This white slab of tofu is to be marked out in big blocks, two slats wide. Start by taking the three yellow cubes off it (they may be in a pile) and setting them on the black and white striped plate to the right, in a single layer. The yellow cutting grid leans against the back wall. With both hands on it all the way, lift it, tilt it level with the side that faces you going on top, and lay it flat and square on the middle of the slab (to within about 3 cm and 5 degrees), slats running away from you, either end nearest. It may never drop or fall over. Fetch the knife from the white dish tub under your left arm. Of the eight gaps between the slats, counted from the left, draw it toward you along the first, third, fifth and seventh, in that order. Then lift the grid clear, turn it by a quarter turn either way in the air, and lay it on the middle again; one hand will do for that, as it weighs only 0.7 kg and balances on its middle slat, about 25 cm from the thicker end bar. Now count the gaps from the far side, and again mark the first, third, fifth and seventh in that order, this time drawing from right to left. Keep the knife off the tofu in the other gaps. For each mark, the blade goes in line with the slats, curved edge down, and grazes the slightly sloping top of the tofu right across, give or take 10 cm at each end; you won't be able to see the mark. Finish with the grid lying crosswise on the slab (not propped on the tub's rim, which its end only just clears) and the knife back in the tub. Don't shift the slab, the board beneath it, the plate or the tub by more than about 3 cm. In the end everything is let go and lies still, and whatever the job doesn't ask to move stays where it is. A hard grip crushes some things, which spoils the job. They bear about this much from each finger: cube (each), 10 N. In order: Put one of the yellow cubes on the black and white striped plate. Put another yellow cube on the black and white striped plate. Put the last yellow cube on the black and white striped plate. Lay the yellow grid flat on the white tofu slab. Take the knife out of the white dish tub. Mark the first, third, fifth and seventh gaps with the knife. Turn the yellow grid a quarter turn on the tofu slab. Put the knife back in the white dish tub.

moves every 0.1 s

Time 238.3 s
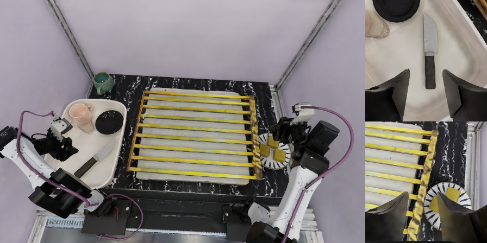C560 R596672348489543590599500512043 L391694333545570556577502436053

hold
hold
hold
hold
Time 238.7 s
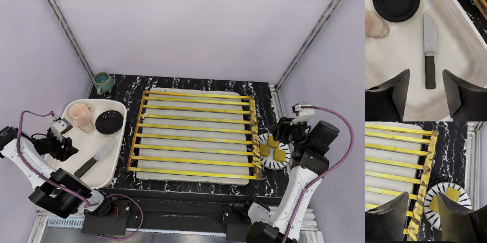C560 R596672348489543590599500512043 L391694333545570556577502436053

hold
hold
hold
hold
